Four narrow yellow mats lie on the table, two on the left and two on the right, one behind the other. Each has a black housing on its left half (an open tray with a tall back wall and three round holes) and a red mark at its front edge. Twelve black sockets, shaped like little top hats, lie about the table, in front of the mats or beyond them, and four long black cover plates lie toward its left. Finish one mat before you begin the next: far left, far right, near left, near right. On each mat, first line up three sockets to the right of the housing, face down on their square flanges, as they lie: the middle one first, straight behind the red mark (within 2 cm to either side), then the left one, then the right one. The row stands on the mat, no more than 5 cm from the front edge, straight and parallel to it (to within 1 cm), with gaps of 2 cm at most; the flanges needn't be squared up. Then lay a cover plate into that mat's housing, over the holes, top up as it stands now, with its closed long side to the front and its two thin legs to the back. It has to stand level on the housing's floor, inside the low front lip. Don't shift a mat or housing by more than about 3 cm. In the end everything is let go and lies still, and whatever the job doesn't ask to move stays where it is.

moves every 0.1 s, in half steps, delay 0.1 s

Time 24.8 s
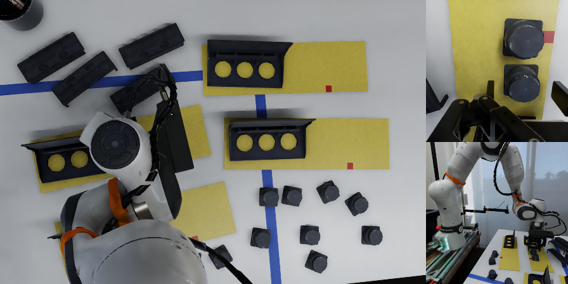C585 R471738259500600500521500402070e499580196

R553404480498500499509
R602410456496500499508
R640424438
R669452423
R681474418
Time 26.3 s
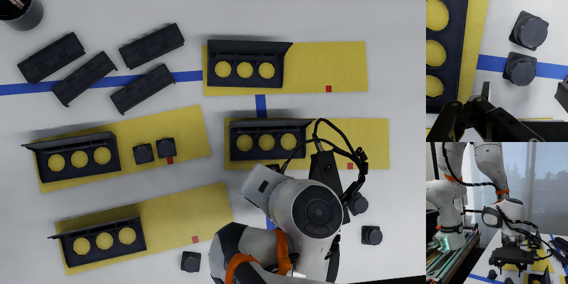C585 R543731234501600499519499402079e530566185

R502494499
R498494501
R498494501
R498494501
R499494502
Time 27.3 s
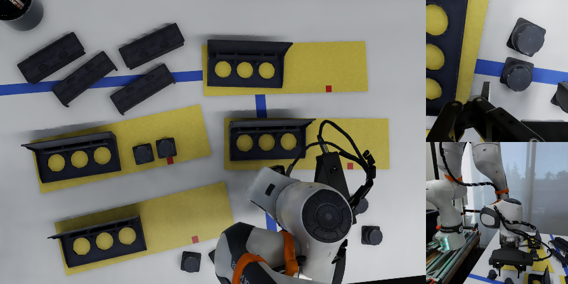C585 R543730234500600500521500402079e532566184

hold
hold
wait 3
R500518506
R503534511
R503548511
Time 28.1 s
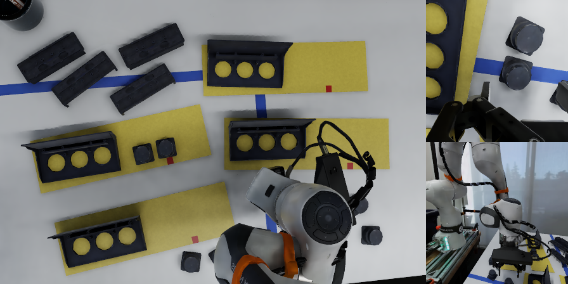C585 R543730233500600500521500402079e532566185

R504560514
R504560509
R503556505
R504544507
R504534509
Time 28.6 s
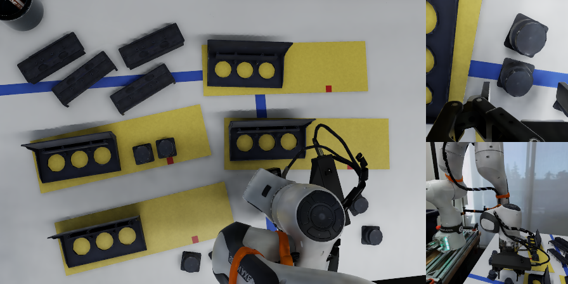C585 R542737232500600499521499402079e533570189

R504524514
R504520514
R504518514
R504518514
R505518512502500501460
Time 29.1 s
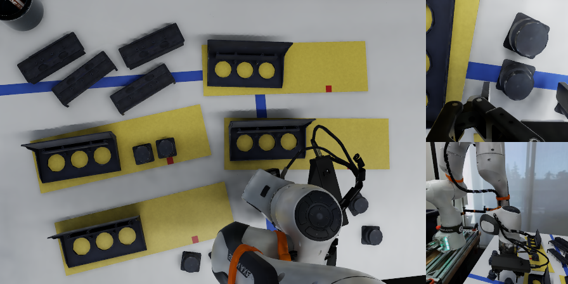C585 R543738232500600499521499402079e533571192

R505516512502500501460
R504516509500500500460
R504512507500500500460
R501508504500500500460
R499502502500500500460
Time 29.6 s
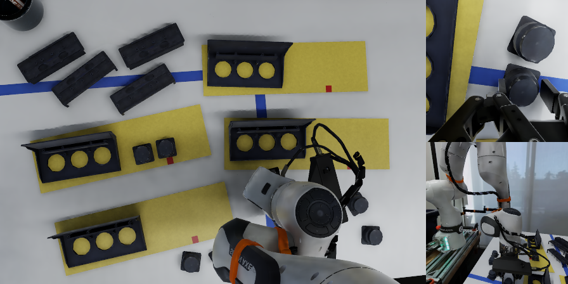C585 R543740234500600499521499402040e534573193

R499500502500500500460
R499500502500500500460
R499500502500500500460
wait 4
R499486502
R499472502
R500456500
R498440499
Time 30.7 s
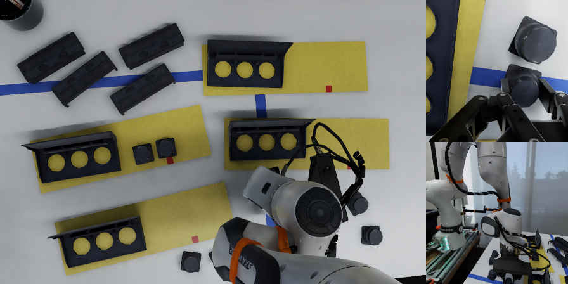C585 R543740235500600500521500402040e534572192

R498434493
R497430487
R484426489
R470420496496498499490
R432426527496490499490
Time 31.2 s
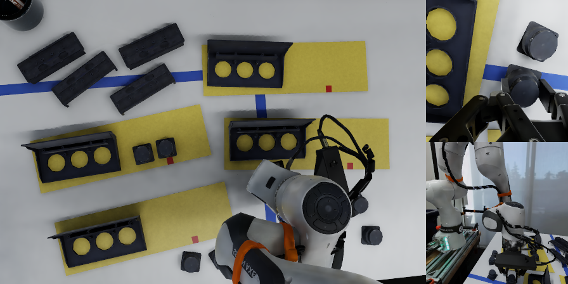C585 R543731238499600501521501402040e531568187

R402432553496486499490
R376448579496480499490
R367464596497478497490
R370482599497478497490
R379496599495480496490
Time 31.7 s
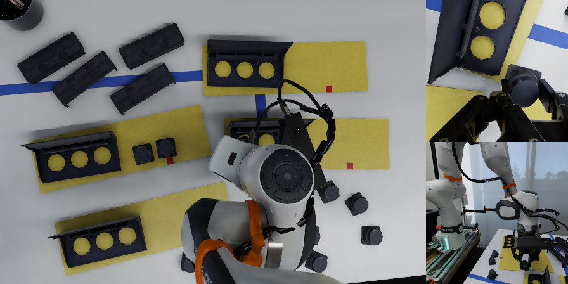C585 R524723252498600502534503406040e525566184

R394526580493482496490
R407548565493486494490
R425572539493492494490
R437584518493496494490
R457574506495500495490
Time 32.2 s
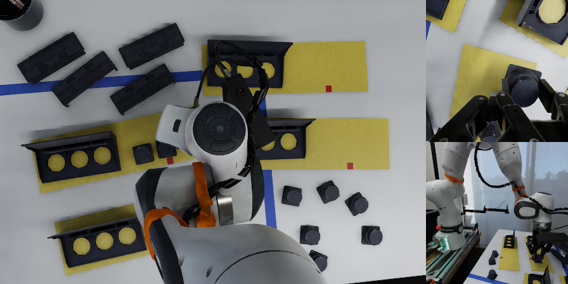C585 R504728265497600501545502411040e518573193

R470560504498502493490
R482538503500502494490
R491522504502502494490
R497508503502504494490
R502500501502504494490
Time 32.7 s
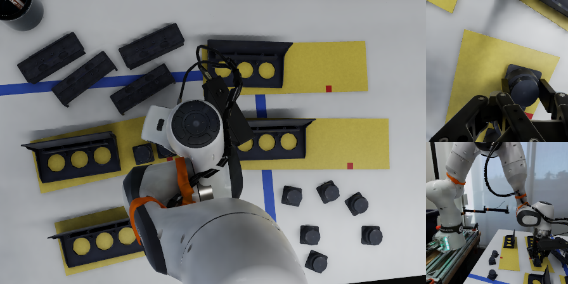C585 R498739265498600499546500411040e514580201

R502496501502504494490
R502494499502504494490
R502494499502502494490
R503494497
R503494497
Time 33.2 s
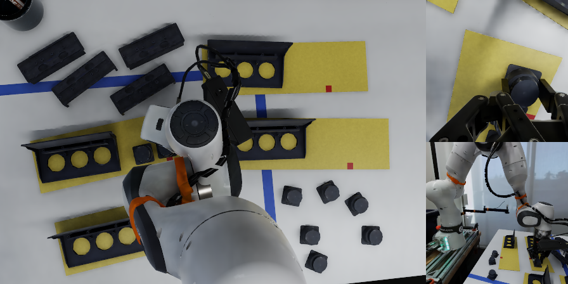C585 R498739266498600499546500411040e514581201

R503494497
R503494497
R503494497
R503494497
R503494497
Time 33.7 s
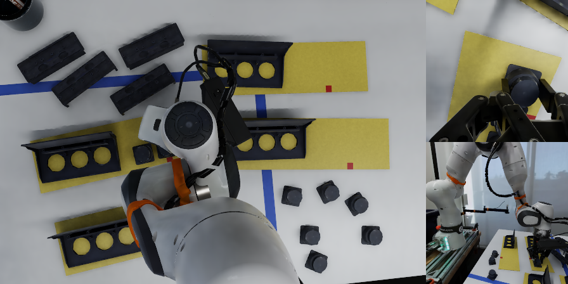C585 R498739266500600499545499411040e512581201

R501494496
R501496496
R502496494
R502498494
R501498496
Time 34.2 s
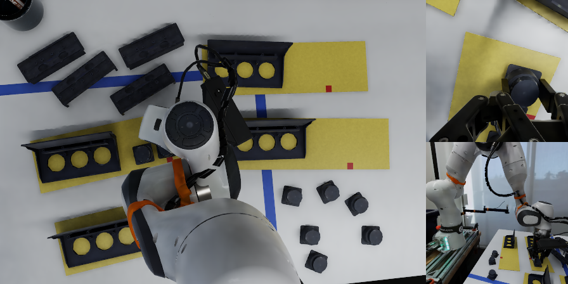C585 R498738266500600500545500411040e513580200

hold
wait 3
R500506500
R499510502
R499510502499500502530
R499508502499500502530
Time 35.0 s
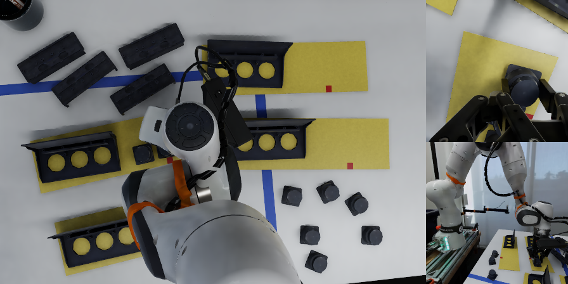C585 R498738265500600500545499411040e513580200

R499508502499500502530
R498508501499500502523
R498508501499500502513
R498508501
R498508501
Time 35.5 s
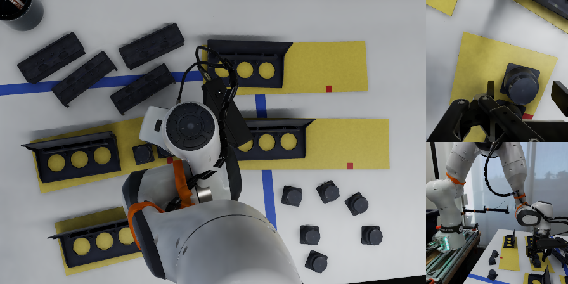C585 R498738265500600499545499411069e513580200

R498508501
R497506503
R498504506
R498502506
R498500506
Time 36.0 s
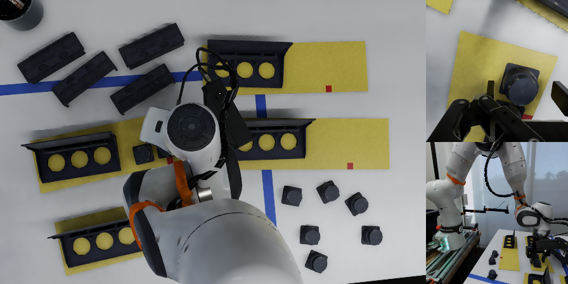C585 R498739265500600499545499411069e513581201

R498500506
R496480505
R496460505
R475422514
R457386521500500500500
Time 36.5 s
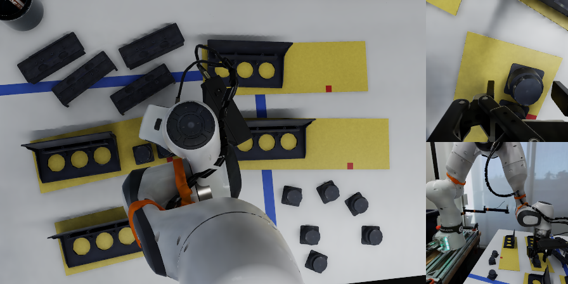C585 R497737267499600501546501411069e513579199

R418380541502498501500
R386388557504498501500
R360426569503498503500
R346462575
R344496583501502502500
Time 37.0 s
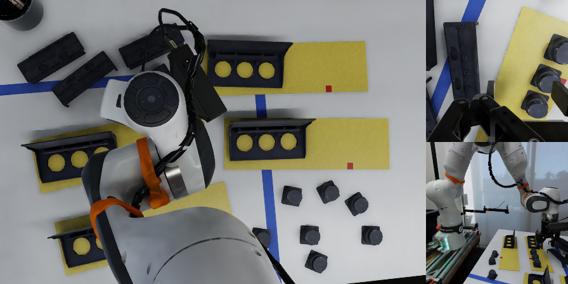C585 R477719279496600506550507414069e509577196

R345522592502502501500
R344540597502502501500
R345548602502502501500
R343548607504502499500
R342546609504502499500
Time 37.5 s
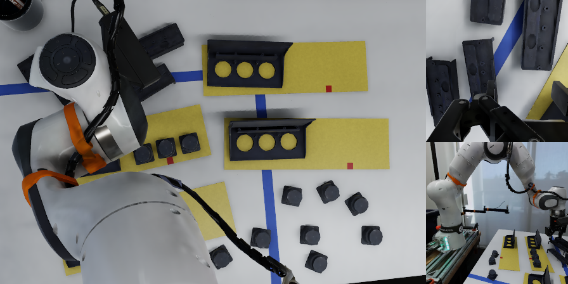C585 R451721294492599509552512415069e499588202

R352544604
R365544597503502497500
R394542580
R417540566502504494500
R450528544502506494500
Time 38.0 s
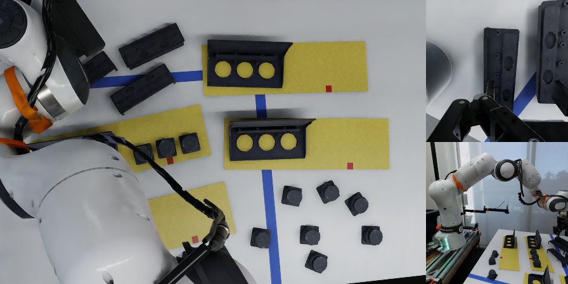C585 R425728310490599510554514417069e489612210

R471516529502506494500
R485508517502506494500
R492500508500506492500
R494498500500504492500
R496496499500504492500
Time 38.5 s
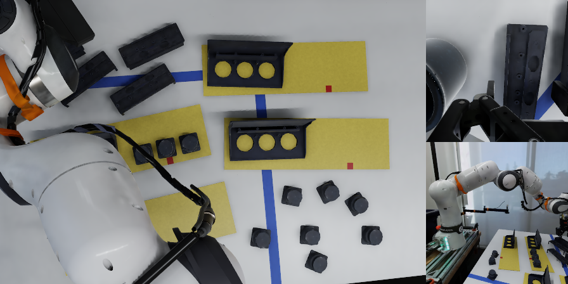C585 R422730314490599511553515416069e486622211

R497498497500504492500
R501500498502502494500
hold
R506504502
R506502502
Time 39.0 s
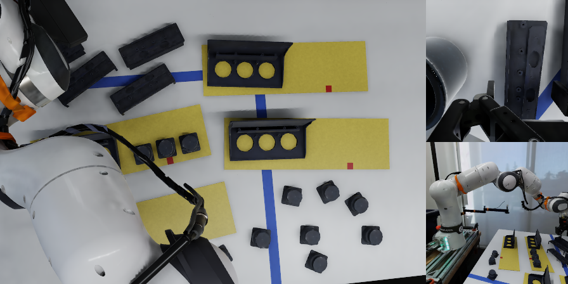C585 R421730313493599511552513416069e485623211

hold
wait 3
R497510503
R493524509
R493534509
R494540507
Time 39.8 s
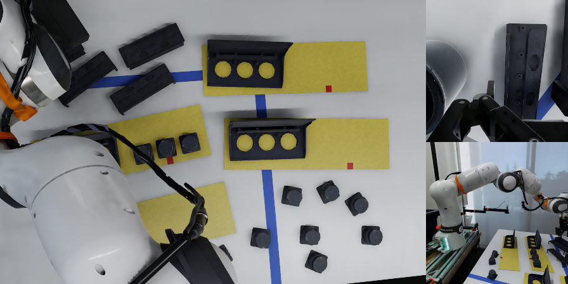C585 R422732314493599512552513416069e485625211

R498536501
R501530496
R499518498
R498510501
R497506503
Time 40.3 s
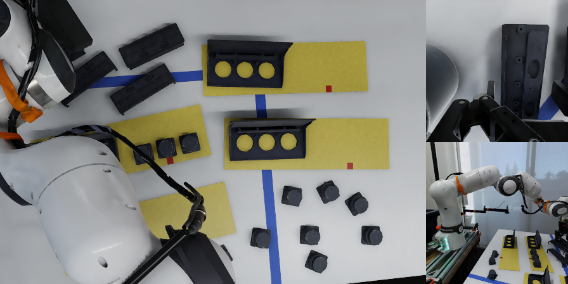C585 R422737313494599510552512416069e484629211

R497504503
R496504505
R496506505
R496506505
R496506505
R497504503
R497502503
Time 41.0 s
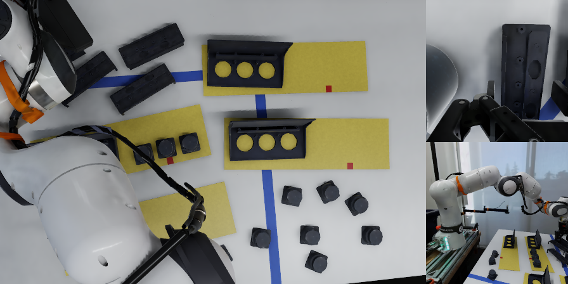C585 R422738313493599511552513416069e484629211

R498500501499500502460
R500500500499500502460
R500498500499500502460
R500500500500500500460
R499500498498500499460
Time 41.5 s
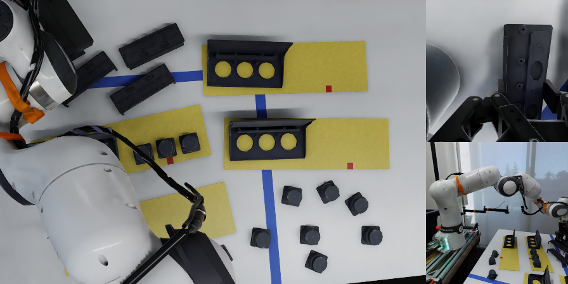C585 R422738314493599512552514416049e484630211

R499500498498500499460
R499500498498500499460
hold
hold
hold
hold
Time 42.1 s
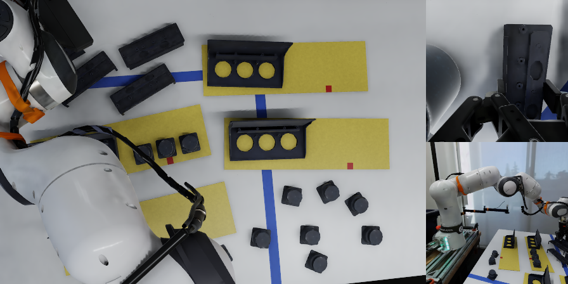C585 R422738314493599512552514416049e484630211

R501480496
R501458496
R504410485500504500490
R508366471500506500490
R521342427500514500490
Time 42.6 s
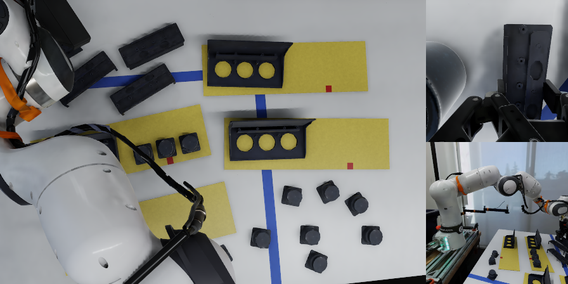C585 R421731315492599513552515416049e485623210

R534336385501520498490
R549366335502524499490
R565400298502526499490
R591448260500528494490
R613490231496530493490
